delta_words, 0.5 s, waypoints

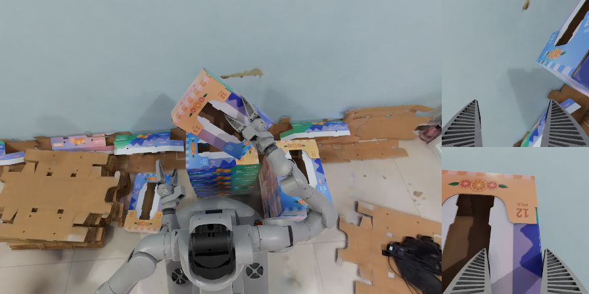R 51 824 678, -53 -1 85, 65 -65 39, 96. L -293 1139 550, -17 8 98, 53 85 2, 118. Camera 1746, -1 86 50, 100 1 0

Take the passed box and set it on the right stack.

R right 166 down 50 near 88 tipnear 16 cw 12 tipleft 17 close 6 L left 63 down 147 near 27 tipnear 18 ccw 8 tipright 21 open 1
